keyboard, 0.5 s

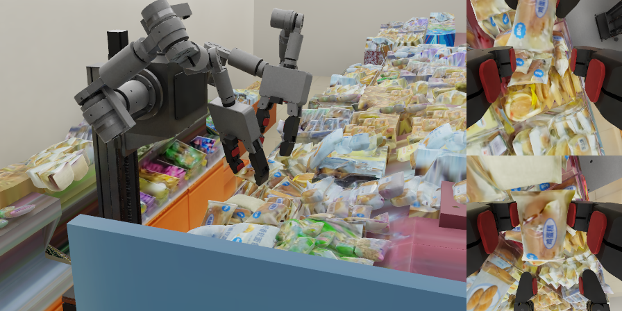R 60 714 1755, 25 94 23, -66 -1 75, 76. L 133 651 1860, -22 95 -22, -75 -2 66, 106. Camera 880, 0 34 94, 100 0 0

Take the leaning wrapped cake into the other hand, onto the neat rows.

R> a27 r1 s118 k10 e3 j4 x1 L> d13 f12 w14 i4 q29 j11 x1
